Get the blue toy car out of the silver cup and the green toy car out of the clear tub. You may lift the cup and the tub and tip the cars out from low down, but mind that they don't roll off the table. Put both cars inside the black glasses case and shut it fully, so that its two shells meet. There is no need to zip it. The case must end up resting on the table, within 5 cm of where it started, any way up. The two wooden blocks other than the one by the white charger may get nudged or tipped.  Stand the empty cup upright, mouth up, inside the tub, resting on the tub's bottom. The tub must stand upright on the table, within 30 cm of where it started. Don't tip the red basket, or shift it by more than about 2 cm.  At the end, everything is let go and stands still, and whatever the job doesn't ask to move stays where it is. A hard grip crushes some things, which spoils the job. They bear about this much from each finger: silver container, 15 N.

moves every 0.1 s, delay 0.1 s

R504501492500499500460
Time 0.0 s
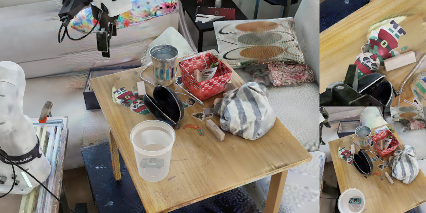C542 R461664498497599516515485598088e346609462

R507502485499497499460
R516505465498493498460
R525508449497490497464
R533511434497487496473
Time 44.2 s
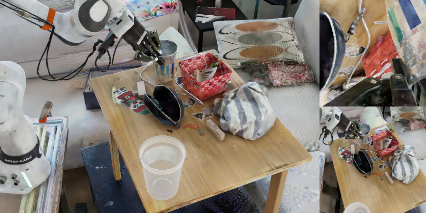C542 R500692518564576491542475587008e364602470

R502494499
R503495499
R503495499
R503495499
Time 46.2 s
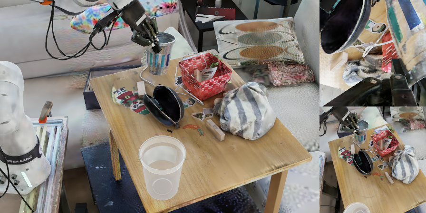C542 R496676513552581472543503590008e362602467

R471464471476500511500
R465476465476500510500
R460486458475500510500
R457491453474499509500
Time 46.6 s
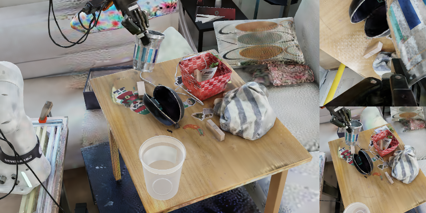C542 R487666506541579454540530587008e361603467

R458498452473499508500
R459506451473499507500
R463519454473498506500
R466529456472498506500
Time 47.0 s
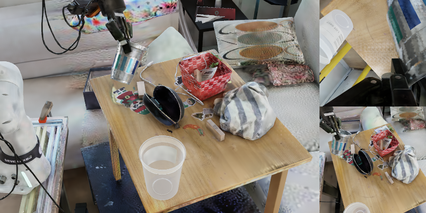C542 R473667494531571436534555577008e356604467

R469537458472498506500
R471540459472498507500
R478538466472498507500
R484535473472498507500
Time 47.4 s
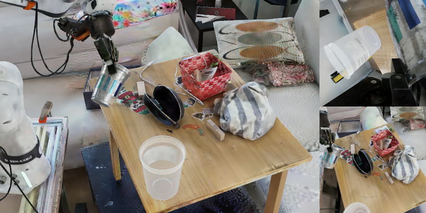C542 R462679484524556420525576560008e356605468

R495528487473498507500
R504523498473499506500
R512518506475500506500
R517516513476500506500
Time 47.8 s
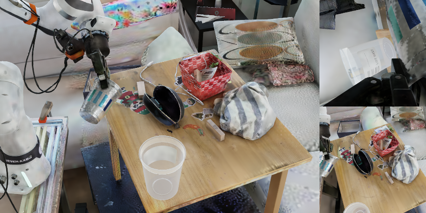C542 R456688479521535409514591538008e366602474

R520512517479500505500
R521509520481500505500
R520507520483500504500
R518505519484500504500
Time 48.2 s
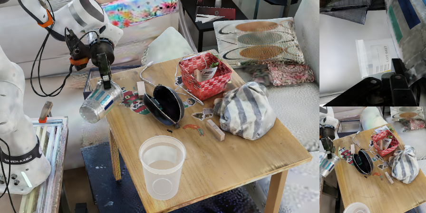C542 R458690482518515403504599516008e390601480

R517504518485499503500
R515503517487499502500
R514501516489498500500
R512499515490498499500
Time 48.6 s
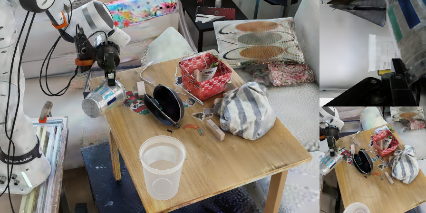C542 R461690485516501401495600500008e410605484

R512498513491497499500
R512497511492497498500
R512497510492497498500
R512497510493497498500
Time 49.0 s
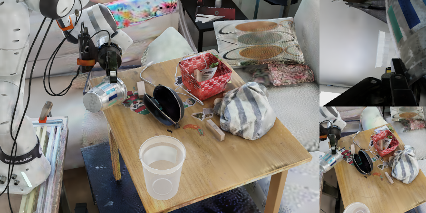C542 R462689488517492402490599491008e419610487

R511497509494497498500
R511498508496497498500
R510499506498497497500
R510499504499497497500
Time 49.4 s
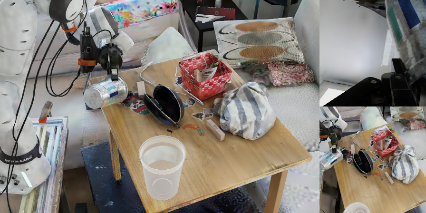C542 R462689490517486402488598484008e424613489

R509498503500497497500
R509498503500497496500
R509498503500497496500
R507498502500498497500
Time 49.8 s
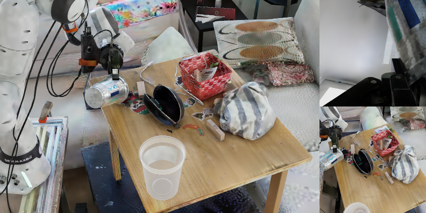C542 R463689490518486403489598484008e425613489

R504499501
hold
hold
hold
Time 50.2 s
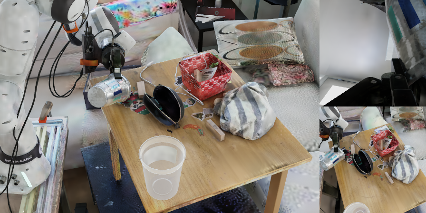C542 R465688491519485403491598483008e425613489

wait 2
R498500496503500498500
R497499494506500497500
R493496486513500494500
R490494479520500491500
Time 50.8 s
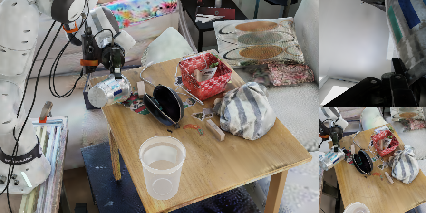C542 R465688491519486403493599485008e423612488

R485489471526500489500
R481484465528500487500
R481477462528501485500
R483472460527501485500
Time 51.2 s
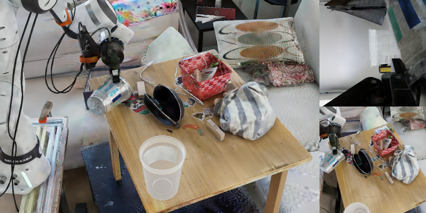C542 R463688486516508402503600509008e406605483

R491464458525505486500
R497459456524508486500
R503456457524511487500
R506458460524513487500
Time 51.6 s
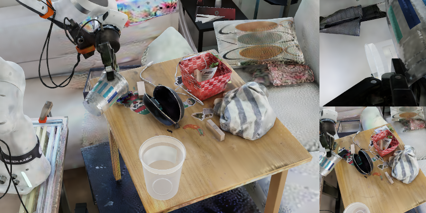C542 R462677477512529405521593530008e374601477

R508460463523514487500
R510460467522515486500
R512460470522515485500
R513459472521514484500
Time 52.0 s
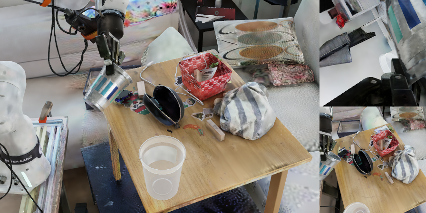C542 R464663465503546411541580543008e360604473

R515461472521514483500
R516463471520514483500
R518473467518514481500
R521482463517515480500
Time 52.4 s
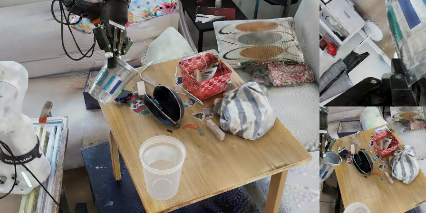C542 R468650455498562422561563548008e356605472

R524493459516516478500
R525499456515516478500
R526502455514516477500
R527503454513516476500
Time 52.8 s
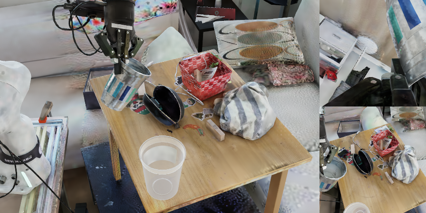C542 R474646440500573432580541544008e356605472

R527503454511516475500
R527503454510517475500
R527509456509517475500
R527515457508517475500
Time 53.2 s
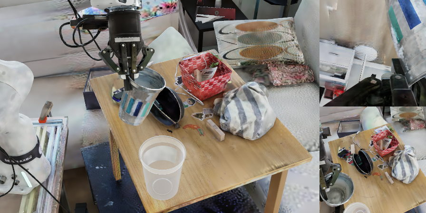C542 R481645424507579439594516531008e357604473

R525524461507516475500
R523530464506515476500
R518528473504512480500
R513523480502509484500
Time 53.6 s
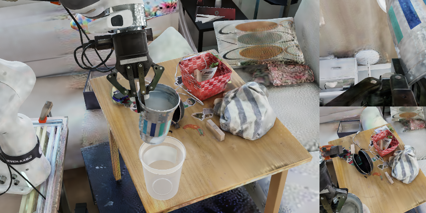C542 R488651411515580443599492514008e360604473

R508513489500505489500
R505506495499502493500
R503502499499500496500
R502501500499499497500
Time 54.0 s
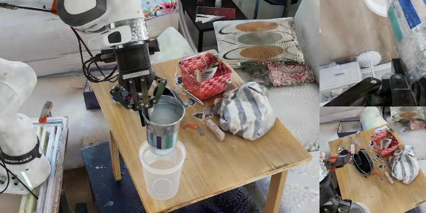C542 R490655407518580443598483507008e361603473

R502501500499499497500
R502501500499499497500
hold
hold
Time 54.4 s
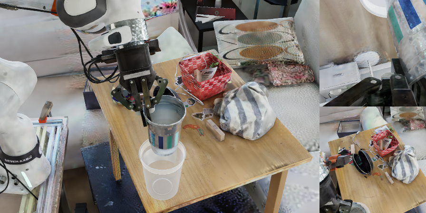C542 R491655407520580443598481507008e361603473

R498499501
R498498501
R499498501
hold
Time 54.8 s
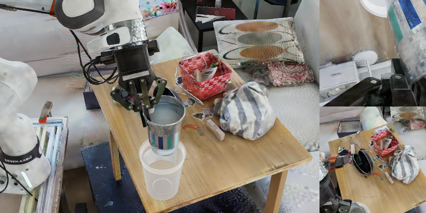C542 R490655407521579443598480508008e360604474

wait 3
R501506499
R501511499
R502525499
R502536498500499501500
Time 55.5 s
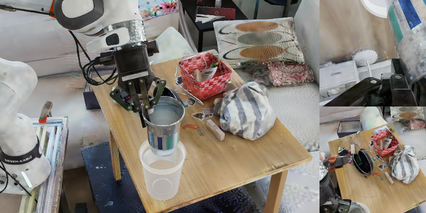C542 R490657407521579442598480508008e360604474

R502548498
R502554499
R502552499
R502547500
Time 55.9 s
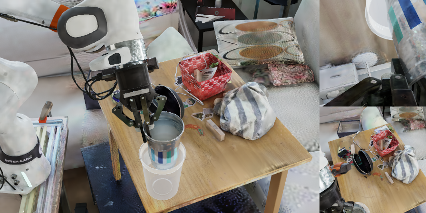C542 R490670407521579442598481509008e361603475

R502538500
R503531500
R503525500
R503522500
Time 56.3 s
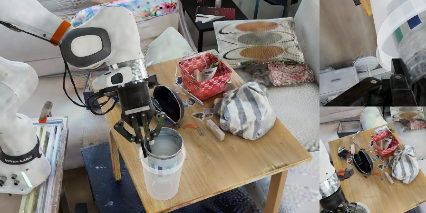C542 R490682407521579442598481509008e364602474

R503517500
R503513500
R503507499
R503504499
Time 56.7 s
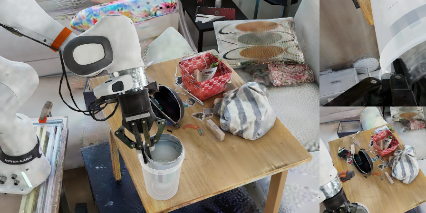C542 R490687407521579442598481509008e366602474

R503502499
R503501499
R503501499
R503501499
R503501499
R503500500
R502500500
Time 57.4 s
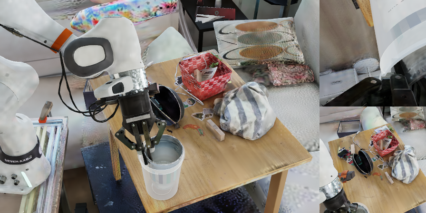C542 R490688407521579443598481509008e367602474

R502499500
R502498499
R502498499
R501498499
hold
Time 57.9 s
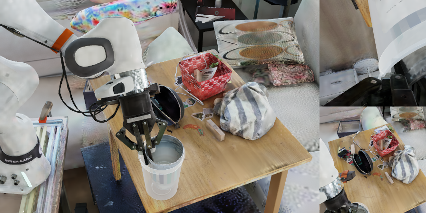C542 R491688407521579443598481509008e367602474

hold
hold
hold
R503500500500500500516
R506500500500500500516
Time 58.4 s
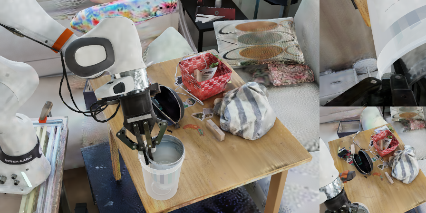C542 R491687407521579443598481509009e367601474

R506497501500500500513
R504494501500501500505
R502488501
R500483501
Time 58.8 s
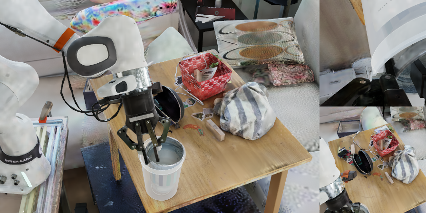C542 R493686407522579442598480509023e368601474

R498477501
R496473502
R495473504
R494475506501499503500
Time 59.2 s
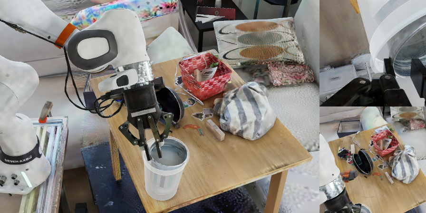C542 R494680405522578441597479508024e368601474

R493483508501499503500
R492491508502499503500
R492497508502499503500
R492500508502498503500
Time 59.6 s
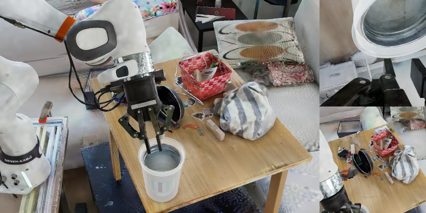C542 R494675405522577440597479508024e367602474

R492500507502498503500
R493500507502499503500
R493499506502499502500
R495499504
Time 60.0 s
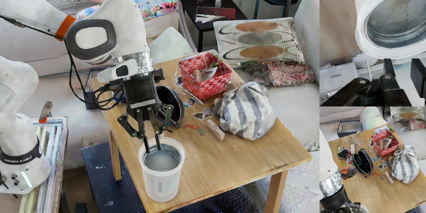C542 R493675406521578441598480508024e366602474

R497499502
R498501500
R499502499
R499503499
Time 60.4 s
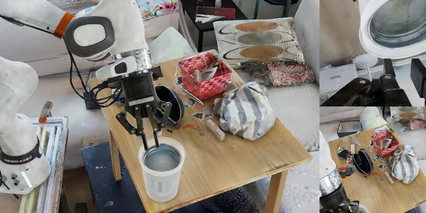C542 R493674407520579442598481509024e365602474

R499503500
R500502500
hold
hold
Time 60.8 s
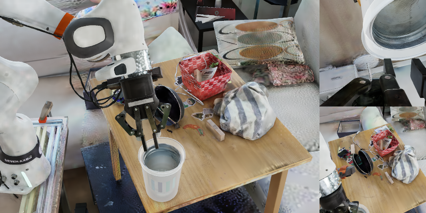C542 R492675407520579442598481508024e365602474

hold
hold
R499499508502501500528
R497499517503502500528
R490497537507505500525
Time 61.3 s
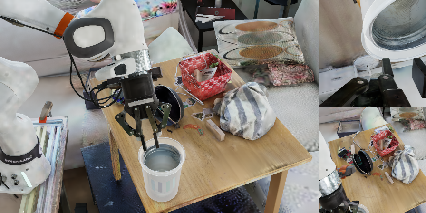C542 R492675408520580443598481508031e364602474

R484494554509508501516
R479491569511511501507
R478489577512513500500
R477489580513515500500
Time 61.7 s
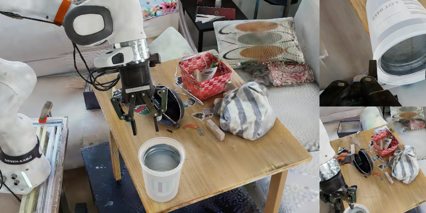C542 R488675424516586451598482500052e360604474

R477490579513515500500
R478493578513515501500
R478495578513516501500
R480503576513516501500
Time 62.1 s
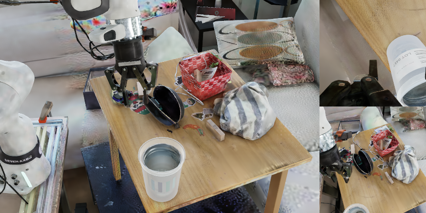C542 R481674449511593464598484487052e354606475

R481509574513516501500
R482524569513516502500
R483535564513516502500
R483546560513517502500
